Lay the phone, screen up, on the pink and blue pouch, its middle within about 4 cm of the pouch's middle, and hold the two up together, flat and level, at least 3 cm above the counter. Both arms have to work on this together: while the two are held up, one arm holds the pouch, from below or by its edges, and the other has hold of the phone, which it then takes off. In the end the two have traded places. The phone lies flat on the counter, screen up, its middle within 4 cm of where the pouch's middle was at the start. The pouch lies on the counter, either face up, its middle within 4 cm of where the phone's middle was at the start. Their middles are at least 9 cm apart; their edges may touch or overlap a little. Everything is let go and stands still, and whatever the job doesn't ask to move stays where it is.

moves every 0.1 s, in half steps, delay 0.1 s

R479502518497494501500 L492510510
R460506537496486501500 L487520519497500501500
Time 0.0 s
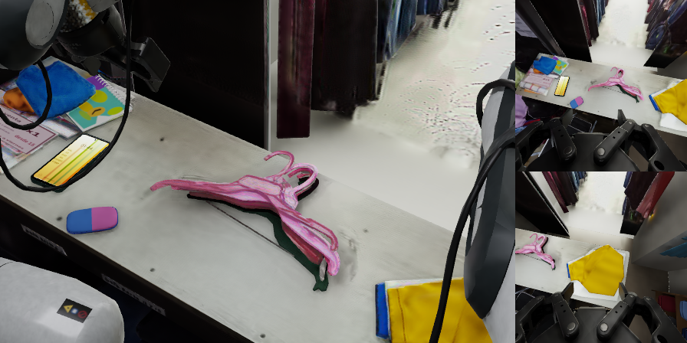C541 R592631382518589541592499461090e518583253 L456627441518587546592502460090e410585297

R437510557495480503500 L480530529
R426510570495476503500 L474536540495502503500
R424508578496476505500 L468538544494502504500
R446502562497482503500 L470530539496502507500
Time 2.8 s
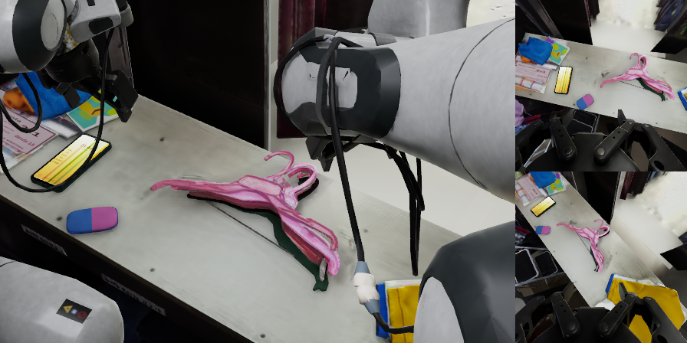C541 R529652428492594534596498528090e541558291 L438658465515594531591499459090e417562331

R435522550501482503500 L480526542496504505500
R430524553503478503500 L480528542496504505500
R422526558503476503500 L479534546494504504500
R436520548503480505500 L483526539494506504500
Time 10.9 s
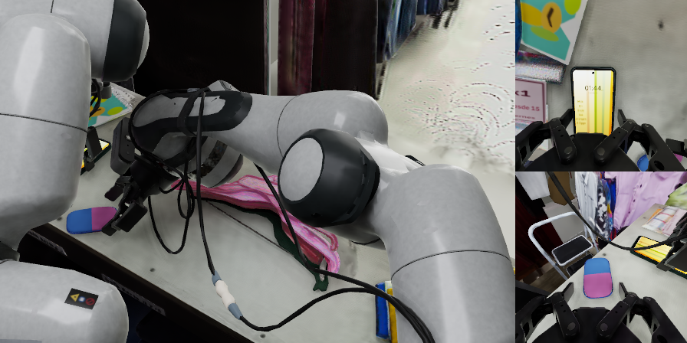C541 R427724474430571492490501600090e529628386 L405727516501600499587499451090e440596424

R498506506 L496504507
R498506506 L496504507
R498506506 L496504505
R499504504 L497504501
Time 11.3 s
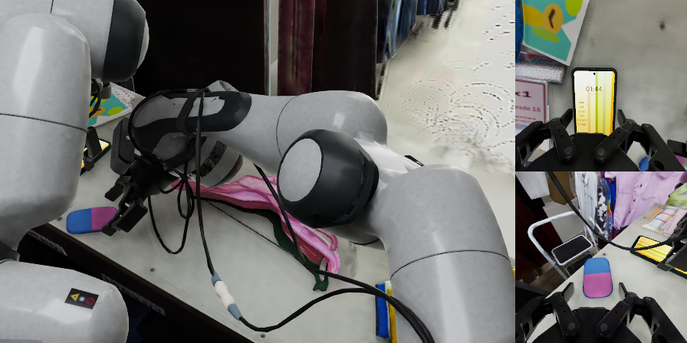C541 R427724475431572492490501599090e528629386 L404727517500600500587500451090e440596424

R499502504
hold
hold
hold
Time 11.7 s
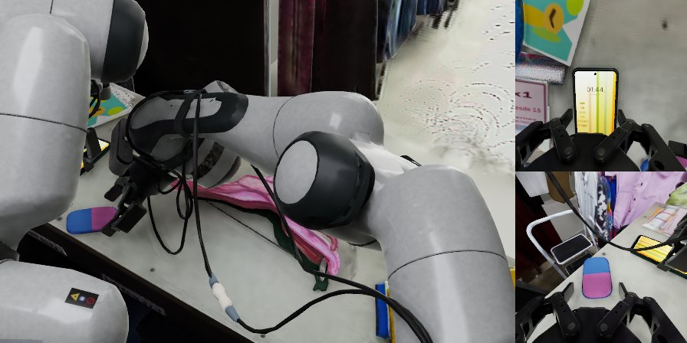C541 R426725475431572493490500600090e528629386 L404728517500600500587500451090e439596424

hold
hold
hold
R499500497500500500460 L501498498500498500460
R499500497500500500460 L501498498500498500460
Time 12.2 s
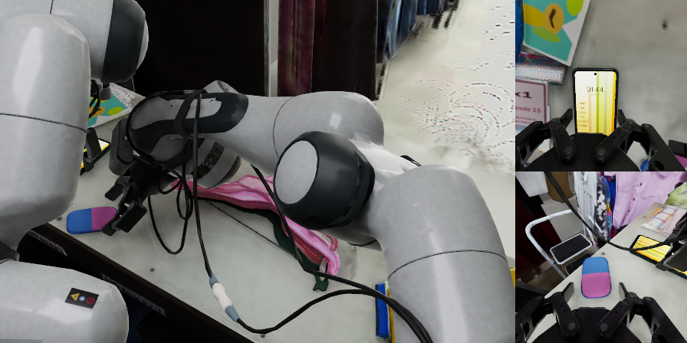C541 R427725475431572493490500600089e528629386 L404728517500600500587500451089e439596424

R499500497500500500460 L501498498500498500460
R499500497500500500460 L501498498498500499460
R499500497500500500460 L501498498498500499460
R499500497500500500460 L501498498498500499460
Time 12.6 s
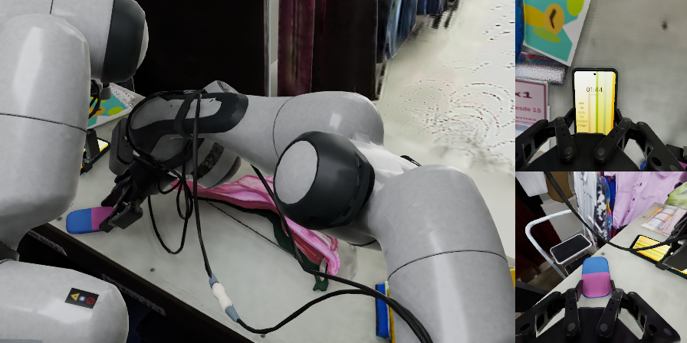C541 R426725475431572494490500600057e528629386 L404728517500600500587500451081e439596424

R499500497500500500460
R501500498500500500460
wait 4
R499476502 L500472494498498499490
R498452506500504500490 L499444489498496499490
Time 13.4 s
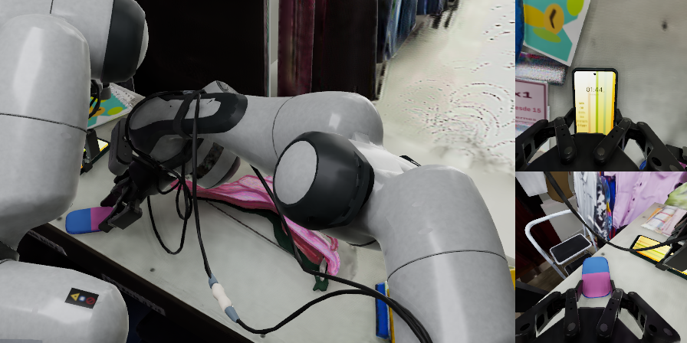C541 R426725475431572494490500600057e528628386 L404728517500600500587500451081e439595423

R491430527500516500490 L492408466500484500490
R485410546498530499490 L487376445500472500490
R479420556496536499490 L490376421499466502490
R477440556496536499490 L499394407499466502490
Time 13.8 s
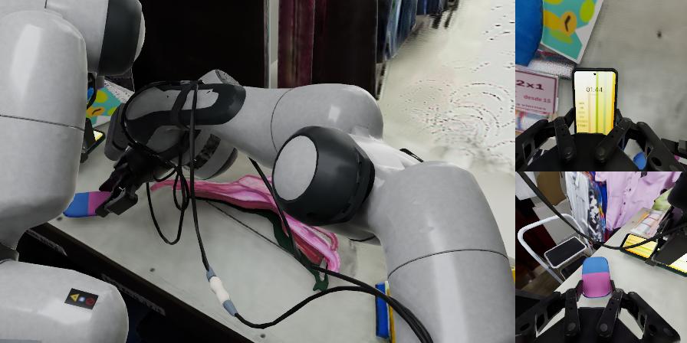C541 R424715482430572502502499600057e526626385 L401717515501600500592499460078e439590419

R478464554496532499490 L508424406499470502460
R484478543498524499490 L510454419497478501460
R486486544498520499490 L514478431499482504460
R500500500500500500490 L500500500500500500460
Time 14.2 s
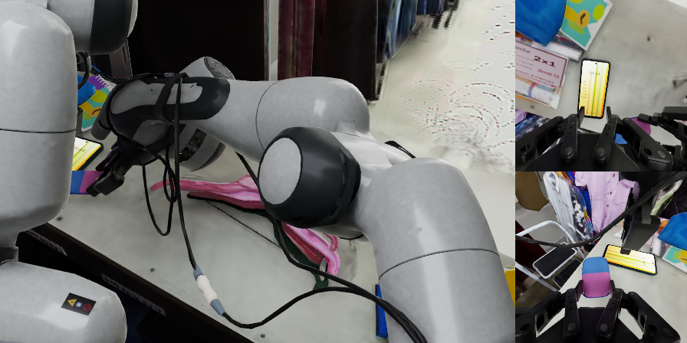C541 R422712488432573511514499599057e523624384 L403707505503600500596497471034e439580411

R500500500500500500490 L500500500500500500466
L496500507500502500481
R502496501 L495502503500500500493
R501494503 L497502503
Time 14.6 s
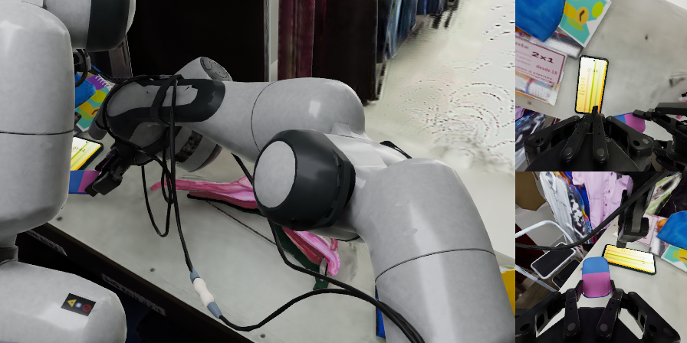C541 R422712487433573511515499599057e522625384 L403707505504600500596496472000e439579410

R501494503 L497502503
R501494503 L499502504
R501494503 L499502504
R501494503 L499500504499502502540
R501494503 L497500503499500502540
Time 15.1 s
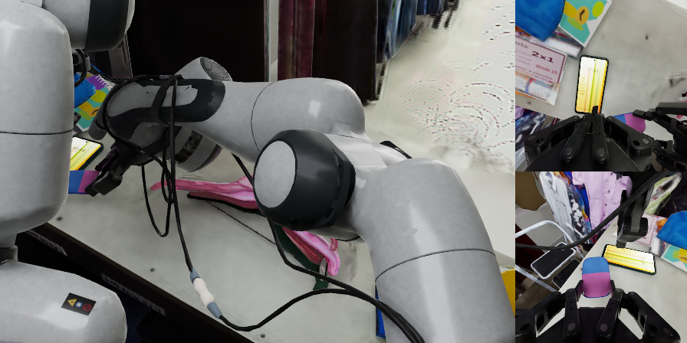C541 R422712487432573511515499599057e522625384 L403707505504600500596496472002e439579410

R501494503 L497500503499500502540
R501494503 L496502501499500502540
R502496501 L496502501499500502540
R500496500 L496502499499500502540
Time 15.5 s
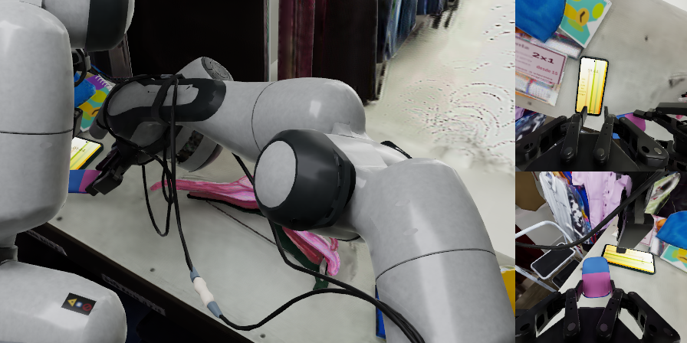C541 R422712488432573511515499599057e523625384 L403707505504600500596496472050e439579410

L498502499499500502539
L498502499499500502528
L497502501499500502516
hold
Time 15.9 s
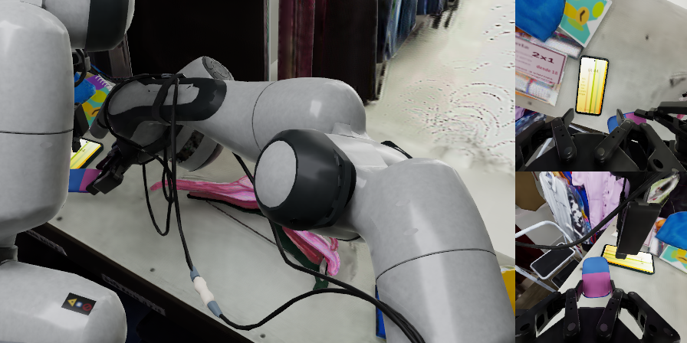C541 R422712488432573511515499599057e523625384 L403707505503600500596497471090e439579410

hold
hold
hold
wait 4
R520504509497502501490 L498506520499508502500
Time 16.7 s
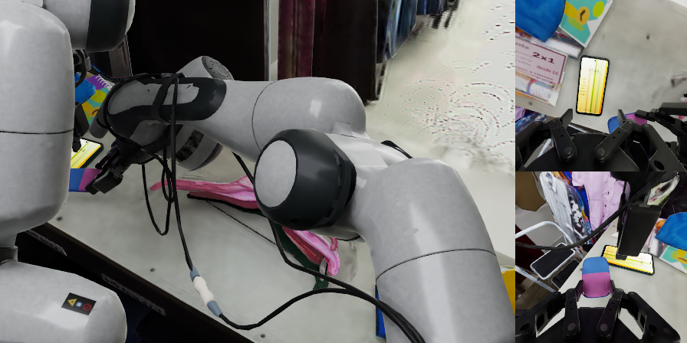C541 R422712488432573511515499599057e523624384 L402707505503600500596497471090e439580411

R536506518497504501490 L495510534501514503500
R539506521 L496512539501516503500
R537506521499504502490 L494524536499516502500
R530506516 L492528529499516502500
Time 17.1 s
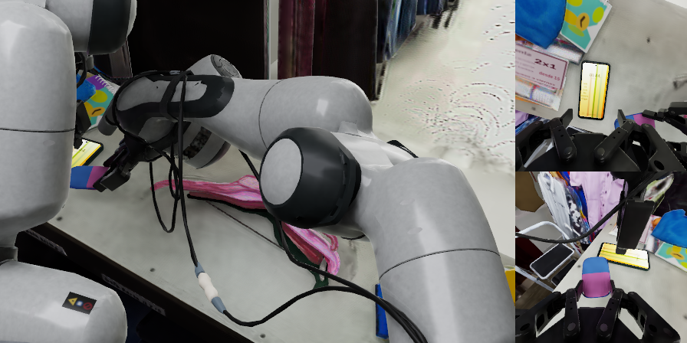C541 R427712490432572512517499599057e525624385 L402708510501600501595499467090e439582413

R521508513499504502490 L492528525497516501500
R516508509 L493526521499514502500
R513508506 L494520519500514500500
R507508504 L496512513500512500500
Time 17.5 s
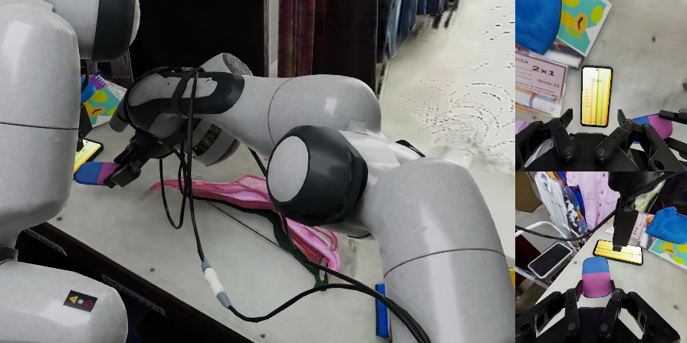C541 R430712492432572513518499598057e526624385 L402713513500600500593500463090e439586416

R507510504 L496510511500510500500
R507510504499502502490 L496510511501508498500
R509510505 L499512510501508498500
R509510505 L499514510501508498500
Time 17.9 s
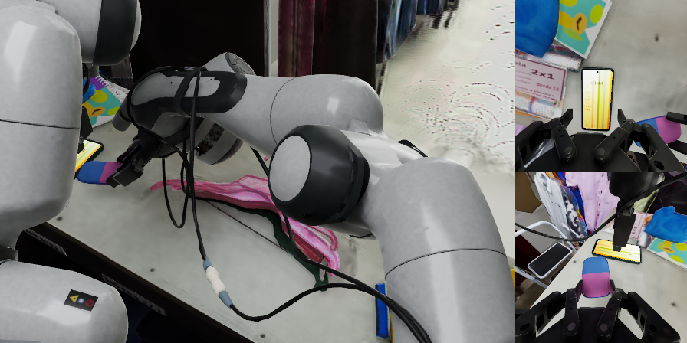C541 R431712493432572513519500598057e527624385 L401714514499600499592500462090e439588418

R507510504 L499510508501506498500
R504510501 L498506506501506498500
R500510500 L498502506503506499500
R500510500 L501500504503506499500
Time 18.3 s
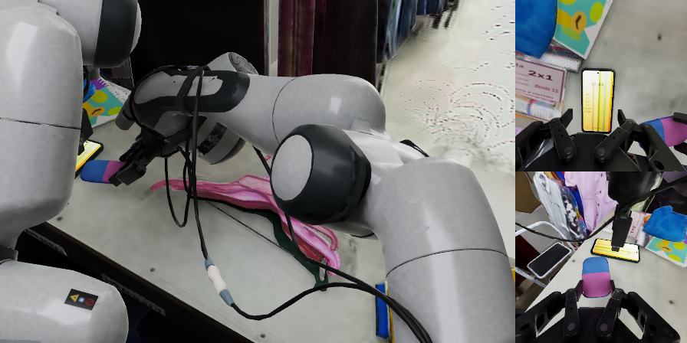C541 R432712494432572514519500598057e527625385 L401716514499600499592501461090e439589419

R500510500 L501498504503506499500
R500510500 L501498504503506499500
R500508500
R499504502
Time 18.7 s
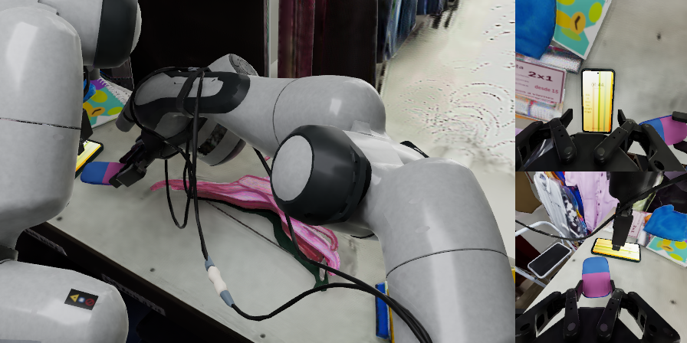C541 R432713493432572513519500598057e527625385 L401716515499600499591501460090e439589419

hold
R499498504
R499498504
R499498504
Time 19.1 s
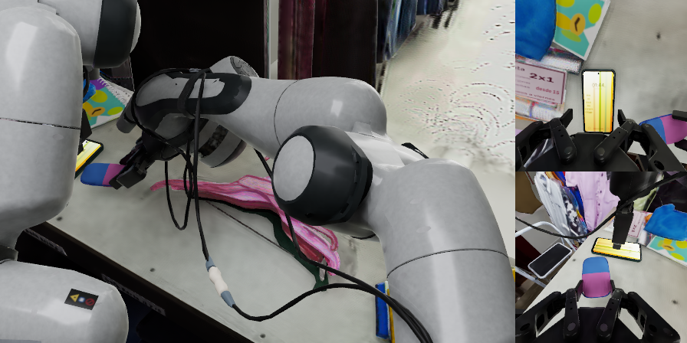C541 R432713493431571513519500598057e527625386 L401716515499600500591501459090e439589419

R501498504
R501500504
R501500504
hold
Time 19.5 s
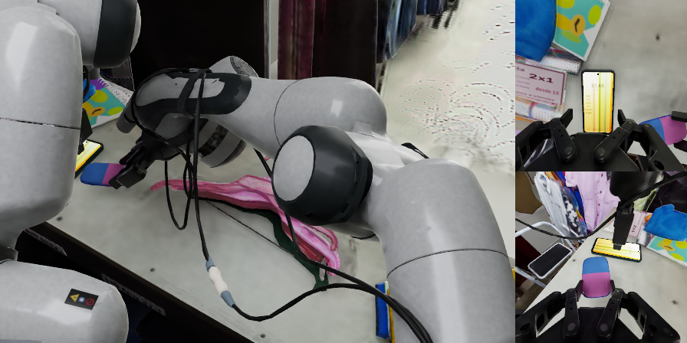C541 R432713493431571513519500598057e527625386 L401716515499600500591501459090e439589419

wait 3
L499516496
L499532496
L499532496
L497536495498498499500
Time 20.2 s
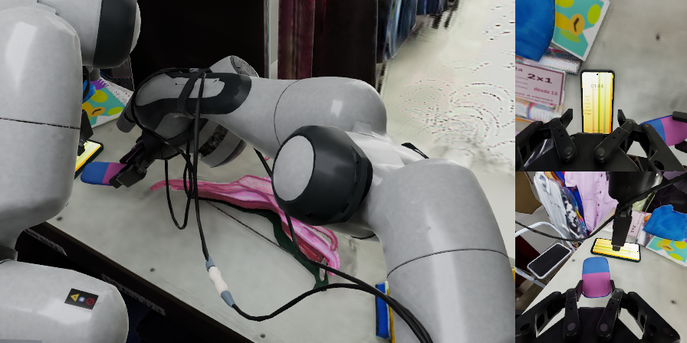C541 R432713493431571513519500598057e527625386 L401718515500600500591500459090e438590420

L497536495
L497534497
L497532501
L497524503
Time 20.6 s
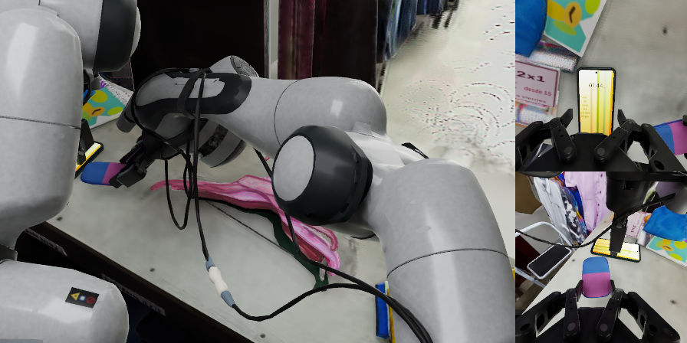C541 R432713493431571513519500598057e527625386 L401722514500600500592499460090e438592421

L499520504
L499520504
L498514506
L499514504
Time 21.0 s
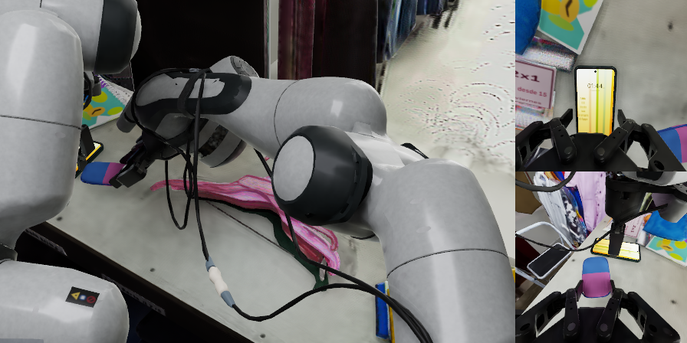C541 R432713493431571513519500598057e527625386 L401725513500600500592499460090e438593422

L497514503
L499516504
L497516501
L499514502
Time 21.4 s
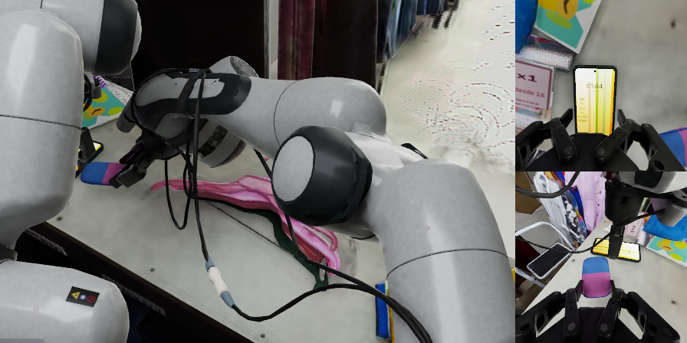C541 R432713493431571513519500598057e527625386 L401726513500600500592499460090e438593422

L499510504
L499506504
L499504504
L497504503
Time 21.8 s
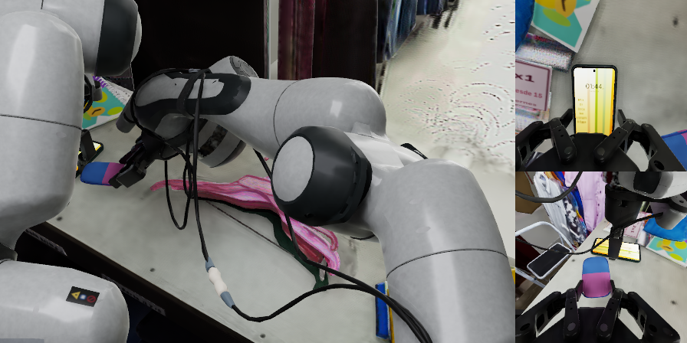C541 R432713493431571513519500598057e527626386 L401727513500600500592500460090e438594423

L497504503
L499504504
L499502504
L499500504
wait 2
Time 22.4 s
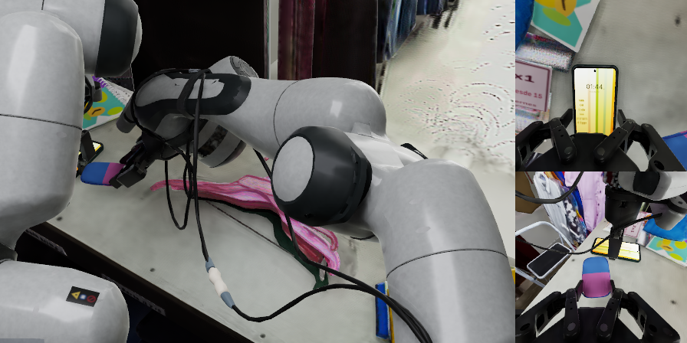C541 R432713493431572514519500598057e527626386 L401728514500600500592500460090e438594423

hold
hold
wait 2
L501500498500500500460
L501500498500500500460
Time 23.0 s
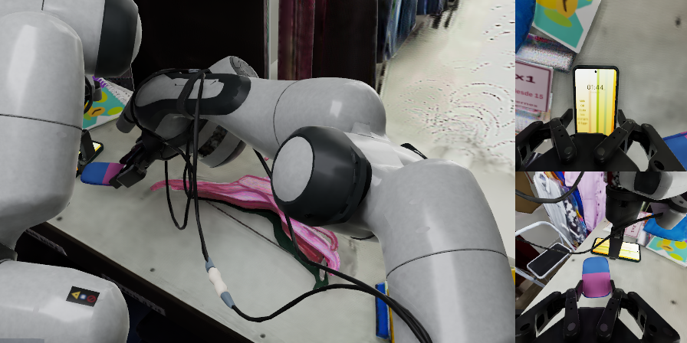C541 R432713493431572514519500598057e527626386 L401728514500600500592500460088e438594423

L501500498500500500460
L501500498500500500460
L501500498500500500460
L501500498500500500460
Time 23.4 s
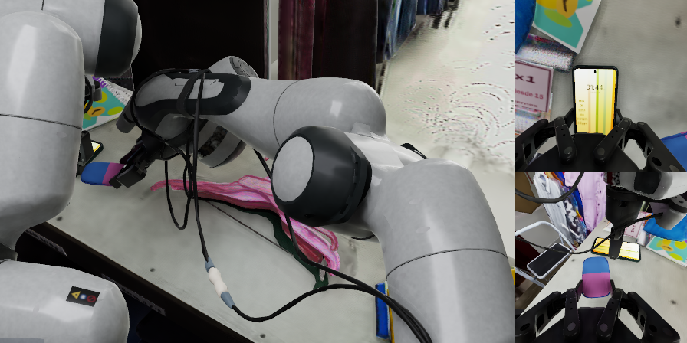C541 R432713493431572514519500598057e527626385 L401727514500600500592500460081e438594423

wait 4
R498496499 L501478496
R496494501 L501458496
R488490504498506499490 L501430485500498500490
R479488506498510499490 L500402475500494500490
R477490505498510499490 L500396468498494499490
R466492508498512499490 L507396447497490501490
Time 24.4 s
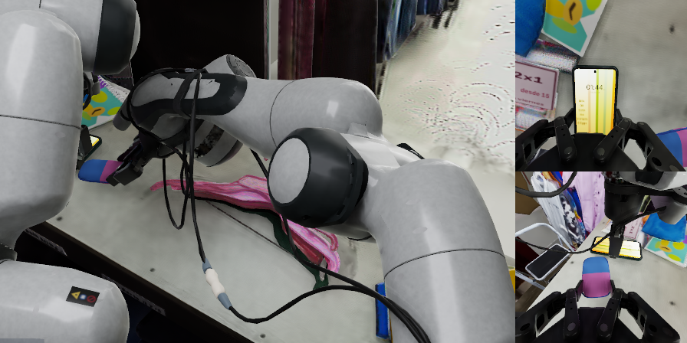C541 R430712494432571516522500598057e525626385 L400721515501600501592500461081e438591420

R463494511498514499490 L512408432497488501490
R462496513500514500490 L516422427495486503490
R467498512500512500490 L516436432495488503490
R472500514499510502490 L521454435495490503490
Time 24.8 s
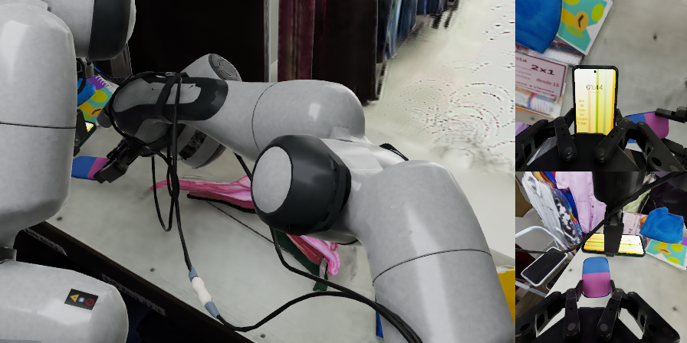C541 R424711494434572519527500596057e521627384 L401711510501600502594500465081e438584415

R479498518499510502490 L526470439495492503490
R484500516499508502490 L524478447497492503490
R487502513499506502490 L519480456499494504490
R488502511 L513478462499494504490
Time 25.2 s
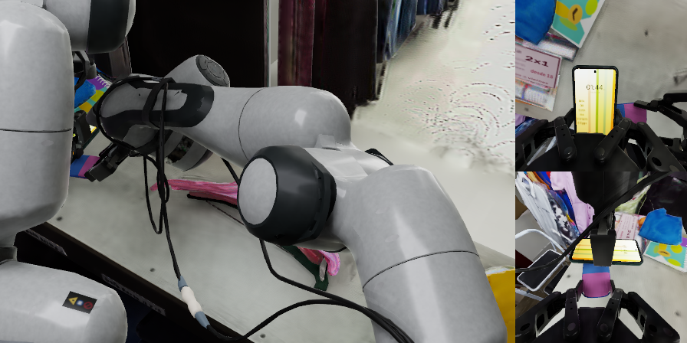C541 R421711496434572521530500595057e518629383 L405711505502600500594498467081e439580411

R492500510 L511480468498494506490
R495498509 L511480472500494506490
R498498506 L513482475500496506490
R499498504 L510482476501496504490
